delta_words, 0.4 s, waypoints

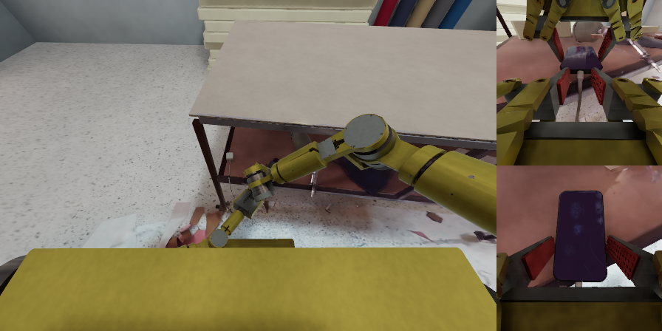R 123 730 454, 31 82 49, 84 0 -54, 74. L 82 734 395, 53 29 79, 83 -1 -56, 32. Base. Camera 770, 0 83 56, 100 0 0

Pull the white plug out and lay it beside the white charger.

R left 1 down 1 near 2 tipaway 0 close 41 L close 32 B500500500
